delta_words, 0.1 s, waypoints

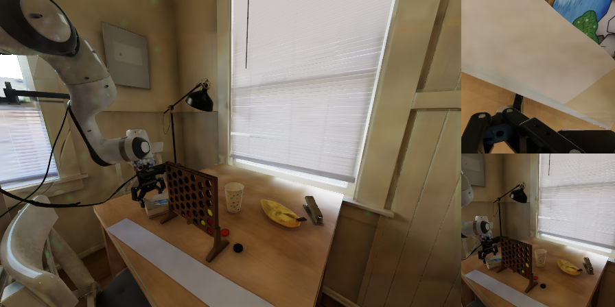R -364 404 665, 15 99 -9, -54 1 -84, 88. Camera 415, 0 23 97, 100 -1 0

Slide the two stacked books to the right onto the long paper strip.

R left 20 up 50 tipaway 0
